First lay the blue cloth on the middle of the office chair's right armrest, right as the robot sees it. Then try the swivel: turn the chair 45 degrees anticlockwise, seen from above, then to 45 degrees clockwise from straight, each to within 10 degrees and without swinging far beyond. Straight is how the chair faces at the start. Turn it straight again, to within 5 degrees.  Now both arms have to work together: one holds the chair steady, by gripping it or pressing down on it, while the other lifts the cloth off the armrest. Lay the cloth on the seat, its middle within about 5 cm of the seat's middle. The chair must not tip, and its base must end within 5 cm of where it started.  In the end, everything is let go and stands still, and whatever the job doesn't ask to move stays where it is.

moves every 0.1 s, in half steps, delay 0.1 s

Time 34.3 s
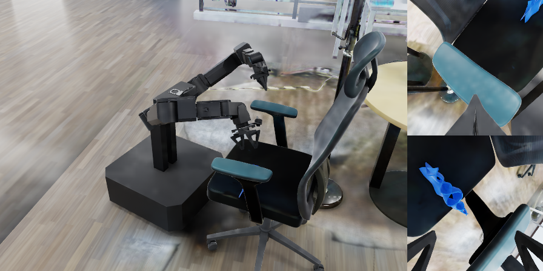C534 R551747584528581449552443437099e460696602 L583726690533577445406521473000e557707792

R497548507489482512500
R494538502490488511500
R496538498489486509500
R494542499490488511500e506526484
R492544498492490513500e507528481
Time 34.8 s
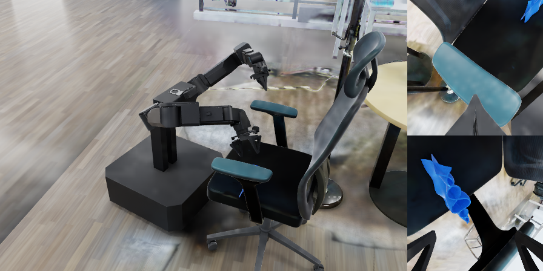C534 R551754585529578445563441450099e462700600 L583726690533577445406521473000e557707792

R497534502497490507500
R498522501496492505500
R497518502495492503500
R496522501494492506500
R494528502496492508500
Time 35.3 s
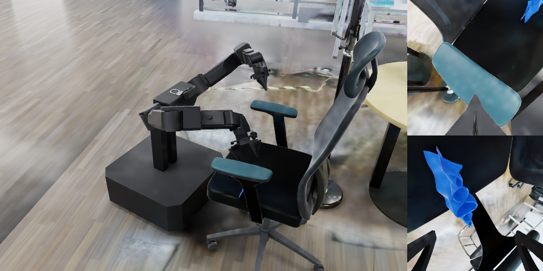C534 R551759584529577443569442457099e464703598 L583726690533577445406521473000e557707792

R496524498496496505500e502518489
R496518501e501516490
R497514502
R497506502
R497504502
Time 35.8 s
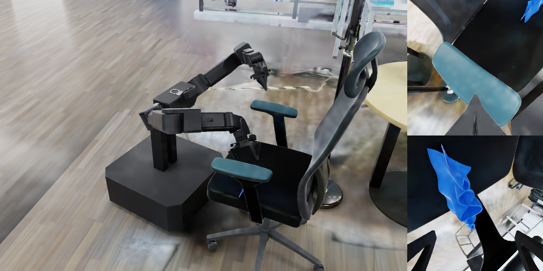C534 R551762584529577442572443460099e464705597 L583726690533577445406521473000e557707792

R497504502
R497504499
hold
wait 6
R503522491
R506542484
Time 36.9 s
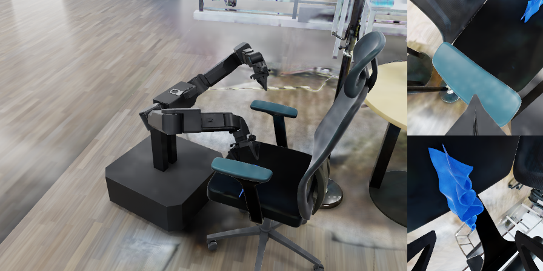C534 R551762584529576442572443461099e464706597 L583726690533577445406521473000e557707792

R505564478
R503560476501500502500
R503550476e505542478
R500528481e501532483
R503526486
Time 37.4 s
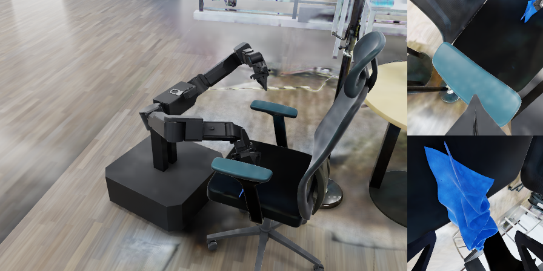C534 R552775581529576443574444463099e466712593 L583726690533577445406521473000e557707792

R506512484
R507514481
R503518483
R503516483
R502512482e500518493
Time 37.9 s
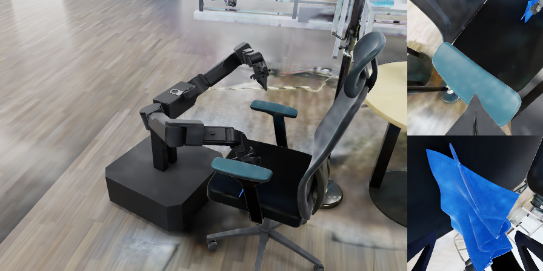C534 R553780579530577443574444463099e467717591 L583726690533577445406521473000e557707792

R502512482e499520491
R502514484
R502506484
R502500489
R502498489
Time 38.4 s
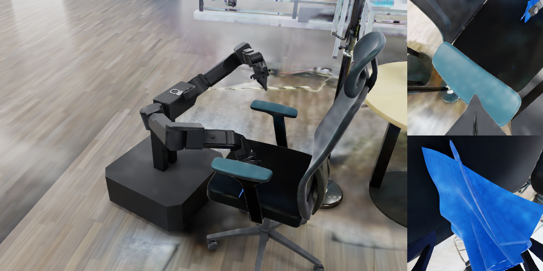C534 R553783578529577443574444462099e468720590 L583726690533577445406521473000e557707792

R502498489
R502498489
R502498489
R501498494
hold
hold
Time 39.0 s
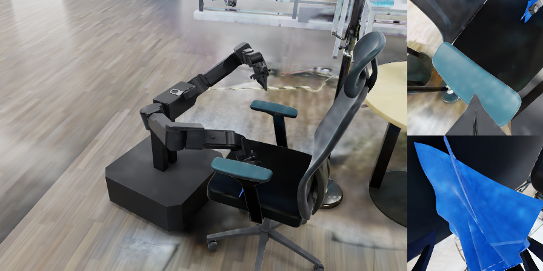C534 R553783577529577443573444461099e468720590 L583726690533577445406521473000e557707792

hold
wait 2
R500500500502498499460
R500500500502498499460
R499500498500500500460
R498500497500500500460
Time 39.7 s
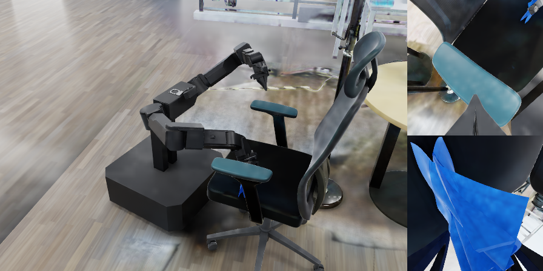C534 R553783577530577443573443461052e468720590 L583726690533577445406521473000e557707792

R499500498500500500460
R499500498500500500460
R502500499500500500460
R502500499500500500460
R500500500500500500460
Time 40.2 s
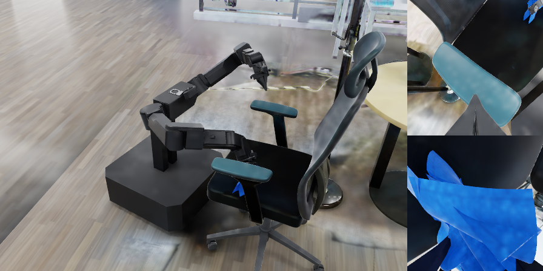C534 R553783576529577443573444461047e467720590 L583726690533577445406521473000e557707792

R503482508
R504464514
R511434524
R518408531498498494490
R527392542497496492490
